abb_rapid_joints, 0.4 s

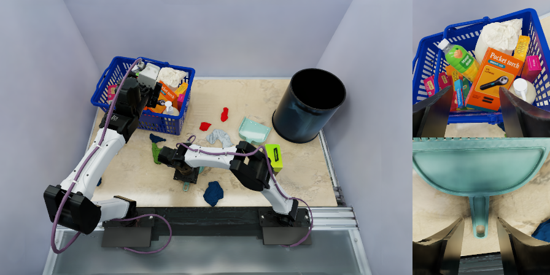R joints 68 127 94 -55 11 79, 155 84 20, 17 -4 -98, -20 -98 0, 45. L joints -17 72 67 -11 -11 17, 403 224 325, 95 -10 -28, -19 -92 -33, 61. Camera -163 9 978, 48 -1 -88, 0 -100 1
T_ROB_R: MoveAbsJ [67.8,126.8,94.3,-55.5,10.9,79.2], vmax, fine, tool0;
T_ROB_R: g_MoveTo 44.6;
T_ROB_L: MoveAbsJ [-17.4,72.2,67.1,-11.3,-11.1,16.7], vmax, fine, tool0;
T_ROB_L: g_MoveTo 60.8;

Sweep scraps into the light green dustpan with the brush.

T_ROB_R: MoveAbsJ [67.5,124.7,96.1,-60.4,11.0,79.0], vmax, fine, tool0;
T_ROB_R: g_MoveTo 45.4;
T_ROB_L: MoveAbsJ [-20.7,60.5,61.1,-23.8,-16.8,12.7], vmax, fine, tool0;
T_ROB_L: g_MoveTo 59.6;
